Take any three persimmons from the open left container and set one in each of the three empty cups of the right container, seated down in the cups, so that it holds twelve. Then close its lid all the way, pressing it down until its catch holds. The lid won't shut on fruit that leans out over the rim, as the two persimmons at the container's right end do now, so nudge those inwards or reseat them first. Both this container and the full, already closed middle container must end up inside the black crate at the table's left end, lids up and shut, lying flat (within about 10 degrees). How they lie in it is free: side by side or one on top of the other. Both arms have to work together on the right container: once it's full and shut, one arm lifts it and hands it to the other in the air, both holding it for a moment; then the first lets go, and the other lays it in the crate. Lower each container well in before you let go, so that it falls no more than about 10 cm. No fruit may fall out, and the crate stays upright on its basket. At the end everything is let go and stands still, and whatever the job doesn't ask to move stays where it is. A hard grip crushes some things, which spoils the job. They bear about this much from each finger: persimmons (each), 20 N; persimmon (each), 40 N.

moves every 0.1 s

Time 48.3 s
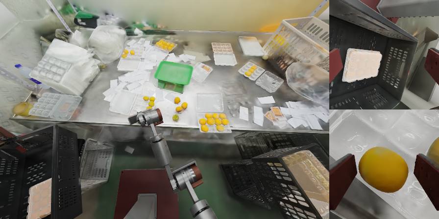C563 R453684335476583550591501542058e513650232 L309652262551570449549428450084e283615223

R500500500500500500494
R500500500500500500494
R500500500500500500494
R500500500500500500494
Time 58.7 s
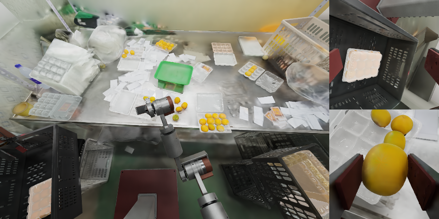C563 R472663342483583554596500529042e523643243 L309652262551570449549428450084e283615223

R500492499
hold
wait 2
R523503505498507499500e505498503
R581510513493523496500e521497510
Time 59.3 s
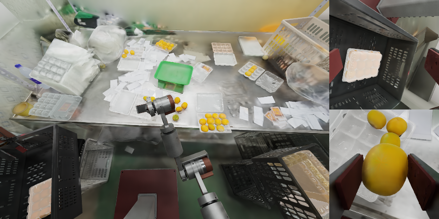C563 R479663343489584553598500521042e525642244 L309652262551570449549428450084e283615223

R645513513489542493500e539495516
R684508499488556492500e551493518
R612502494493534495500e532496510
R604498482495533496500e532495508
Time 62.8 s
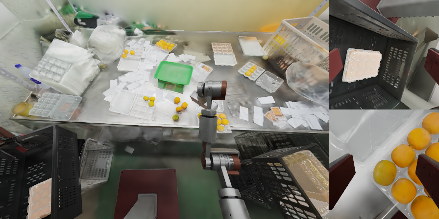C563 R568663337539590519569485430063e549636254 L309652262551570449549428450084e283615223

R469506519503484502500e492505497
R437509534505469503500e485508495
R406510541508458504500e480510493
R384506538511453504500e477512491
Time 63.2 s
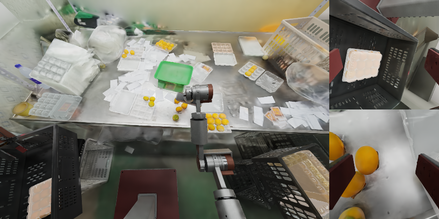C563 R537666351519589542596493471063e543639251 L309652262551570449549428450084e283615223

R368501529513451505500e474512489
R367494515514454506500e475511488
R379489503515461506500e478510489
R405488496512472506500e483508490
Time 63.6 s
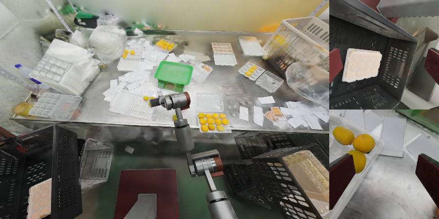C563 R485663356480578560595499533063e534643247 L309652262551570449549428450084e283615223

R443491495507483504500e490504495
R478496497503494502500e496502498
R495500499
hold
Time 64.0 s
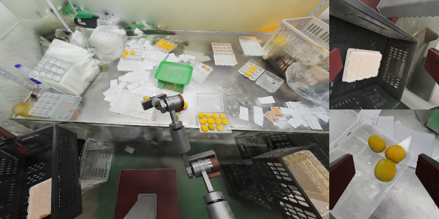C563 R474661354471574561590500543063e531644245 L309652262551570449549428450084e283615223

hold
hold
R498512504e499502498
R495541511e498507494
R495564513e498511491
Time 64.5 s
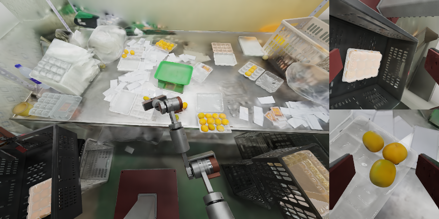C563 R474672358471574561591500542063e531646244 L309652262551570449549428450084e283615223

R497555508e499510492
R499524502e499504496
R500505500
hold
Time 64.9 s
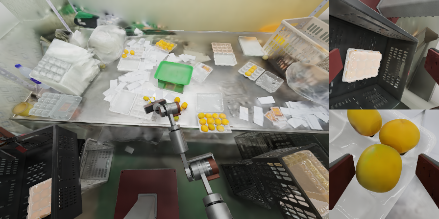C563 R473684359472574560591500542063e531648242 L309652262551570449549428450084e283615223

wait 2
R499500500500500500495
R500500500500500500495
R500500500500500500494
R500500500500500500494
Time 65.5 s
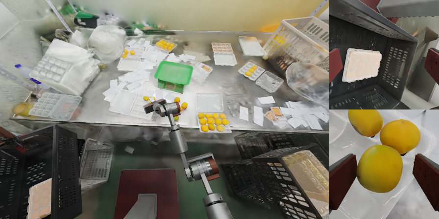C563 R473683359472574561591500542056e531648242 L309652262551570449549428450084e283615223

R500500500500500500494
R500500500500500500494
R500500500500500500494
R500500500500500500494
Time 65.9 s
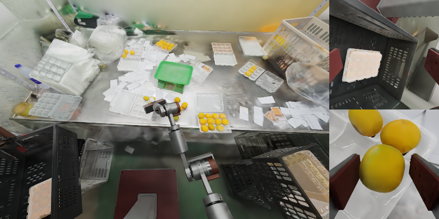C563 R473683359472574561591500542048e531648242 L309652262551570449549428450084e283615223

R500500500500500500494
R500500500500500500494
R500500500500500500494
R500500500500500500494
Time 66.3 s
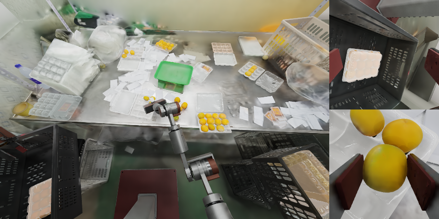C563 R473683359472574561591500542041e531648242 L309652262551570449549428450084e283615223

R500500500500500500494
R500500500500500500494
R500500500500500500495
R500500500500500500495
R502479495500500499507
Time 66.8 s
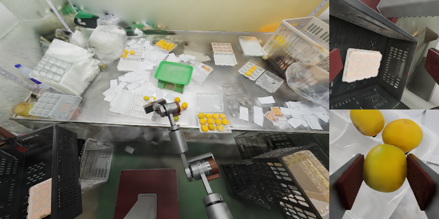C563 R473682358472575560591500542040e531648243 L309652262551570449549428450084e283615223

R504458491
R504449490
R504450490
R502471495
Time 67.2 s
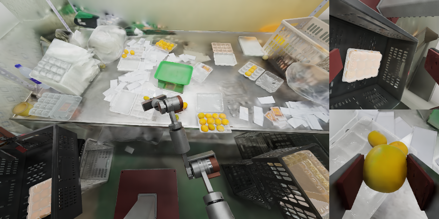C563 R474662354472574561590499543040e531645245 L309652262551570449549428450084e283615223

R501492499
hold
hold
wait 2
R516501501499502499500e505502500
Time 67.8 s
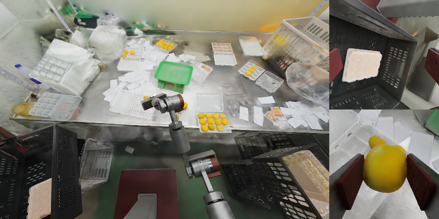C563 R475661354472574561591499542040e533645245 L309652262551570449549428450084e283615223

R560504502497511497500e519507499
R617508498494524495500e536513498
R665509485491535493500e550517494
R607505487494523495500e532510496
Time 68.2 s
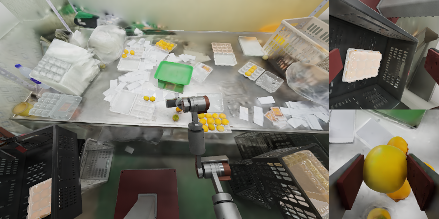C563 R523664352499581559599495509040e547650244 L309652262551570449549428450084e283615223

R616501472495527495500e537511492
R668496442493542495500e554516486
R617498457495529496500e539510489
R600494446497529497500e536508488
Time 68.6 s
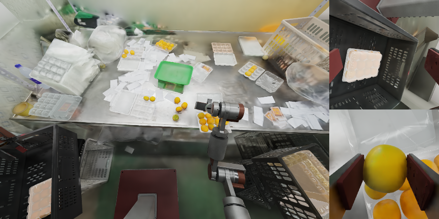C563 R575663335528584546593488464040e563654241 L309652262551570449549428450084e283615223

R620488421497539497500e545509483
R612486418498538497500e544507483
R563490446499523498500e527503488
R523496478500509499500e511501495
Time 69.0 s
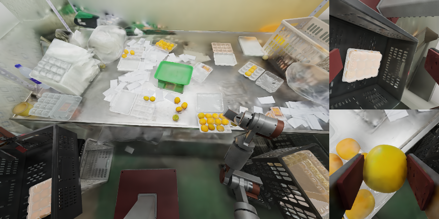C563 R611658310547584528569484430040e577656236 L309652262551570449549428450084e283615223

R504499496
hold
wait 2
R494517497e496510490
R482548491500498500500e488530470
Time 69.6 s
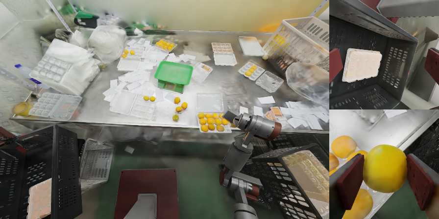C563 R610664308547583528569485429040e576659233 L309652262551570449549428450084e283615223

R479555487e486533464
R489530491e492517480
R498506498
hold
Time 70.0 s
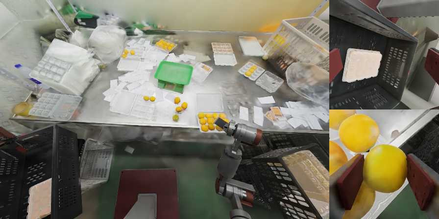C563 R605675305547584528570484431040e573667225 L309652262551570449549428450084e283615223

hold
hold
R500500500500500500514
R500500500500500500513
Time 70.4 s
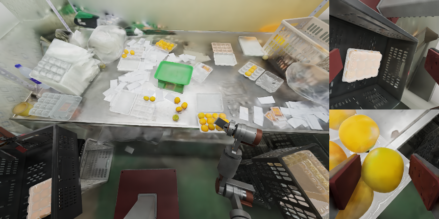C563 R605675305547584528570484430051e573666225 L309652262551570449549428450084e283615223

R500500500500500500505
hold
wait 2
R500483504
R500466508
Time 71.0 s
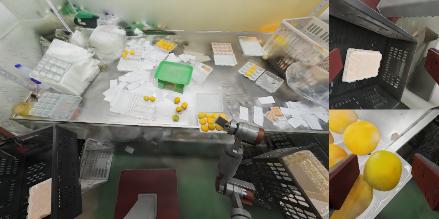C563 R605670306546584528570485430054e573664228 L309652262551570449549428450084e283615223

R500459510
R500459510500500500500
R501476506
R501493502
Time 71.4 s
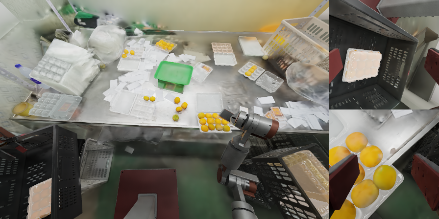C563 R605657310546584529570485430054e574656237 L309652262551570449549428450084e283615223

hold
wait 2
R502502502498498500500e502499501
R508508506495493501500e507497501
R515515510492488503500e514494501
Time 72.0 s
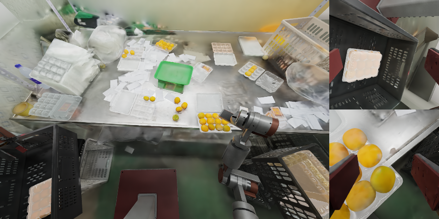C563 R607661311544586527575481437054e576655236 L309652262551570449549428450084e283615223

R521521512489484505500e520492501
R524526513488480507500e525489500
R525527513490478510500e528488499
R524526511492477512500e528487498
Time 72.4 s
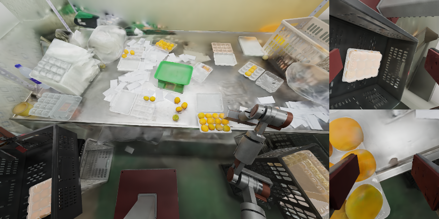C563 R616672317525594523593483467054e586651237 L309652262551570449549428450084e283615223

R522522509495478512500e527487498
R518517508498481511500e524488497
R515514507500485511500e522489497
R511509504502489509500e516492497
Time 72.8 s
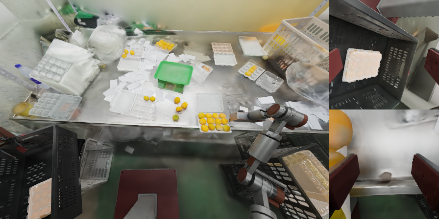C563 R623679320503597524600498494054e595646236 L309652262551570449549428450084e283615223

R507504502502494505500e509496498
R503501501e504498499
hold
hold
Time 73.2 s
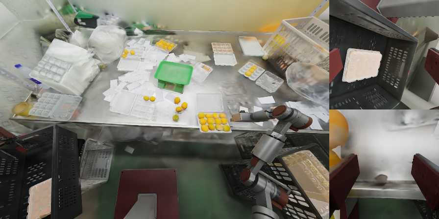C563 R624679321500597525600501498054e597646236 L309652262551570449549428450084e283615223

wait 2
R490500501e495503501
R472500501e486508502
R468500501e484509502
R483501500e492505501
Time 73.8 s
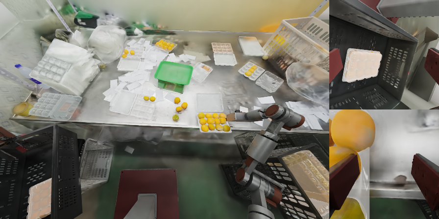C563 R616679321499597526600501498054e593648236 L309652262551570449549428450084e283615223

R497501500
hold
hold
hold
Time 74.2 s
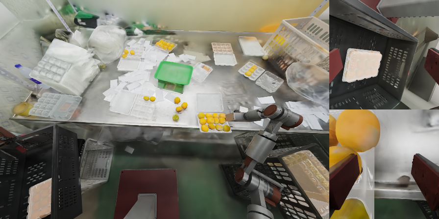C563 R615679321499597526600501498054e593647236 L309652262551570449549428450084e283615223

hold
R503501504e501496503
R511502514e503488509
R518505523e505480514
R521505527e506475516
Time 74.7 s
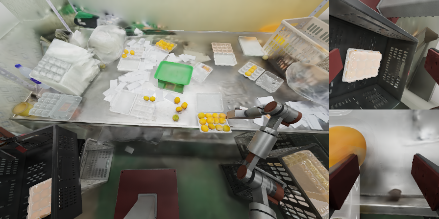C563 R620681328499597525600501498054e594643239 L309652262551570449549428450084e283615223

R519504523e506476515
R513502515e504483510
R505500506e501493504
hold
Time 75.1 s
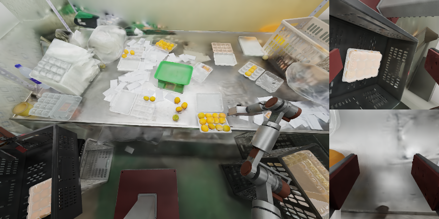C563 R624682333499597525600501498054e595637243 L309652262551570449549428450084e283615223

hold
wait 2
R490500500e495504500
R471500501e485511500
R466500501e483512501
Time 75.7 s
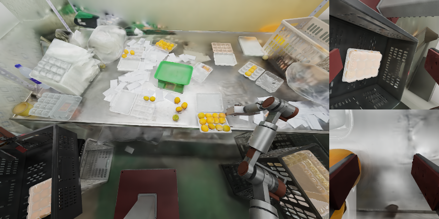C563 R618682333500597526600501498054e593639243 L309652262551570449549428450084e283615223

R481501500e491506500
R495501500
hold
hold
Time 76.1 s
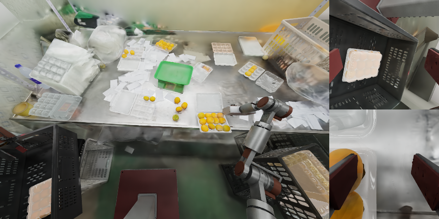C563 R614682333499597526600501498054e590640243 L309652262551570449549428450084e283615223

hold
R503486506500500500478
R507472512500500500478
R508465515500500500491
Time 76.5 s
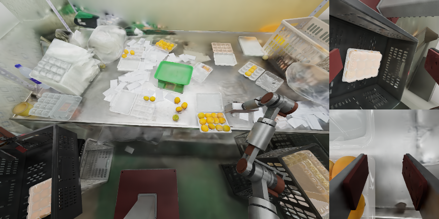C563 R616675336499597525600501498034e591635246 L309652262551570449549428450084e283615223

R508466514
R505479508
R501493503
hold
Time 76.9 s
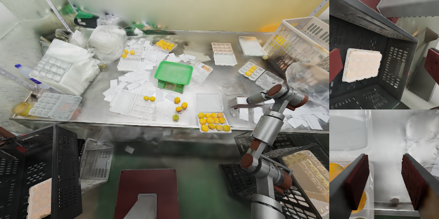C563 R617668339499597526600501498033e592628250 L309652262551570449549428450084e283615223

hold
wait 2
R495503506503498501500e498504499
R484508521511495505500e492514496
R472513537519494509500e485525492
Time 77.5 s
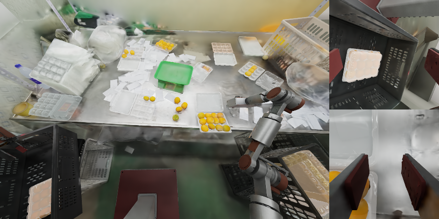C563 R614670345494593536600506503033e590632249 L309652262551570449549428450084e283615223

R468515545526496512500e479533488
R477515543529500513500e476538484
R494515533528505512500e477539480
R510515519524509510500e479535479
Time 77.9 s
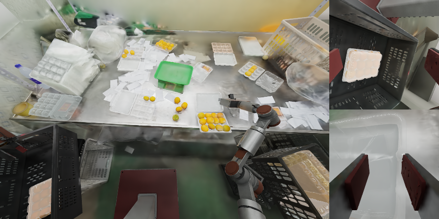C563 R608675362481569570598521506033e581645242 L309652262551570449549428450084e283615223

R519515507518511508500e483528481
R516511501510509505500e489517488
R507505499504504502500e496507495
hold
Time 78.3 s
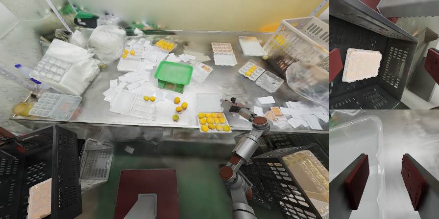C563 R613679362484558580596527500033e577653237 L309652262551570449549428450084e283615223

hold
hold
hold
R500504506e502496503
R498514519e505488509
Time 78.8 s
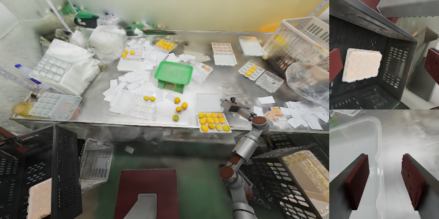C563 R612680365484557580596526500033e578652238 L309652262551570449549428450084e283615223

R495519527e507483513
R495514522e506485511
R498505510e503492505
R500500502
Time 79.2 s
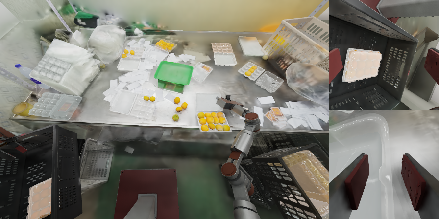C563 R610685372484557580596527501033e578648241 L309652262551570449549428450084e283615223

hold
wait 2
R500500500500500500495
R500500500500500500495
R500500500500500500495
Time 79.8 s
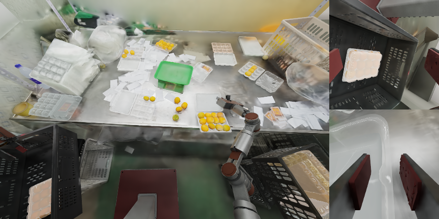C563 R610685372484557580596527501028e578648241 L309652262551570449549428450084e283615223

R500500500500500500495
R500500500500500500495
R500500500500500500495
R501500500500500500495
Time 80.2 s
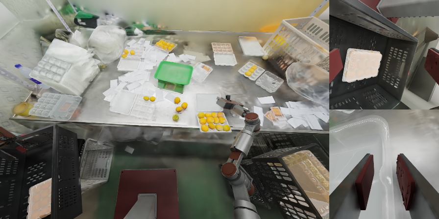C563 R610685372484557580596527501022e578648241 L309652262551570449549428450084e283615223

R500500500500500500495
R500500500500500500495
R500500500500500500495
R500500500500500500495
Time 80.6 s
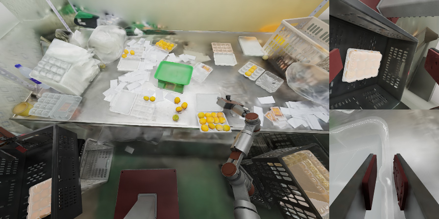C563 R610685372484557580596527500015e579648241 L309652262551570449549428450084e283615223

R500500500500500500495
R500500500500500500495
R500500500500500500495
R500500500500500500495
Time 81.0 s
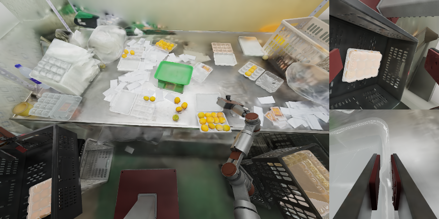C563 R610685372484557580596527500008e579648241 L309652262551570449549428450084e283615223

R500500500500500500495
R500500500500500500495
R500500500500500500495
R500500500500500500495
R500500500500500500508
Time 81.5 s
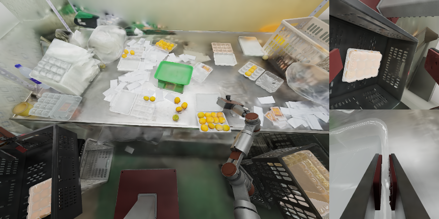C563 R610685372484557580597526501005e578648241 L309652262551570449549428450084e283615223

R500489499508499500500
R500479497516499499500
R500480494518500500500
R498481493518500500500
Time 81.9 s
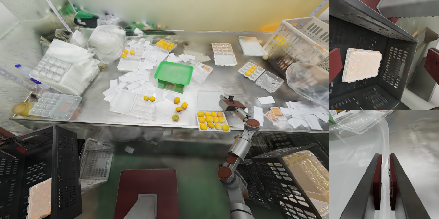C563 R611676370484538591597524507006e574654236 L309652262551570449549428450084e283615223

R499481492519501500500
R499482491519500500500
R499482488518500501500
R499480486518500500500
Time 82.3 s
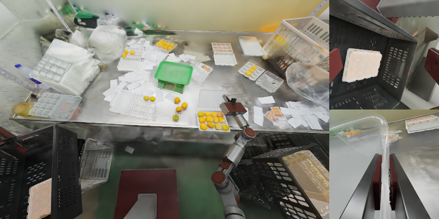C563 R611667366484512598597520514006e569661231 L309652262551570449549428450084e283615223

R498474474512496496500
R498469462506493493500
R499482476502496494500
R500497493
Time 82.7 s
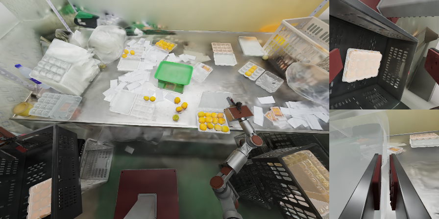C563 R611659356479504598597512521006e568665226 L309652262551570449549428450084e283615223

hold
hold
hold
R500498492500499498500e500503495
